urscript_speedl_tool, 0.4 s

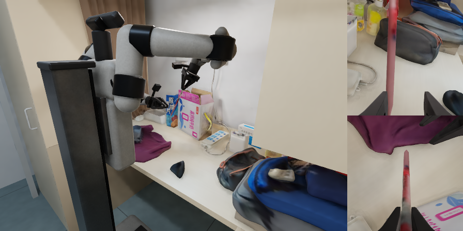R 52 189 947, -44 90 6, -26 -19 94, 7. L -48 302 982, 78 8 -62, -59 -24 -77, 26. Camera 526, 0 34 94, 100 0 0

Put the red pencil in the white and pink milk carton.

speedl(in_tool([0.040, 0.004, -0.146, -0.63, -0.53, 0.64]), a=5) # right
rq_move(249) # right
speedl(in_tool([-0.004, -0.004, -0.003, 0.01, -0.02, 0.01]), a=5) # left
rq_move(177) # left
